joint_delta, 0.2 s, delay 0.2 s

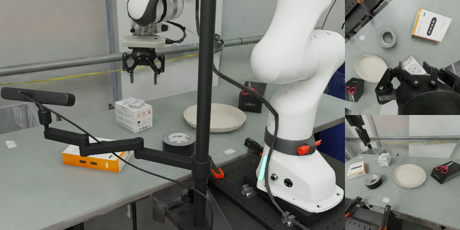R joints -5 4 19 -132 -1 139 51, 513 131 220, 3 1 -100, 58 82 3, 72. Camera -486 691 601, 76 -51 -41, -56 -83 0

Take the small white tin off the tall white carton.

R510653465638437492621499
